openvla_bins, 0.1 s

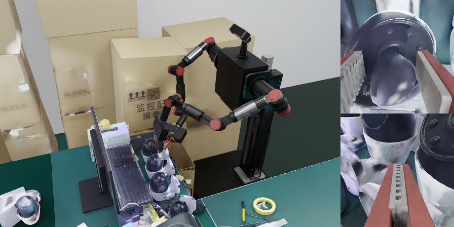R -30 205 1878, -47 71 -52, -87 -27 41, 0. L -86 166 1836, -27 76 59, 26 65 -72, 36. Camera 1335, 0 -83 -56

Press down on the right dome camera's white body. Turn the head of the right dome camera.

118 115 136 140 136 123 0 131 121 122 127 128 128 169
